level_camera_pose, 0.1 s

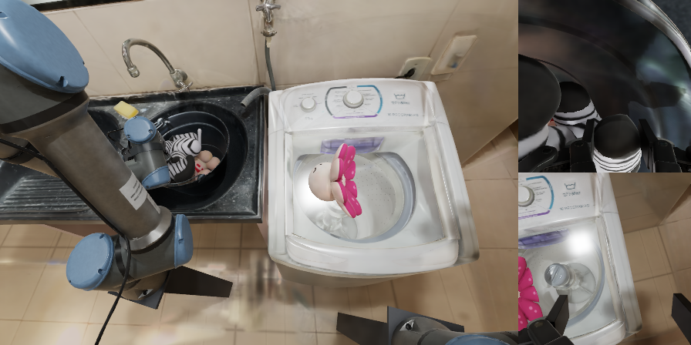R 444 303 241, 11 89 43, 97 0 -24, 87. L -479 720 517, -33 87 37, -64 -49 59, 39. Camera 716, -11 87 48, 99 12 0
R611576310511589543597500476087 L380680379467587537436451559039

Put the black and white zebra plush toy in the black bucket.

L380681379467587536436451559000
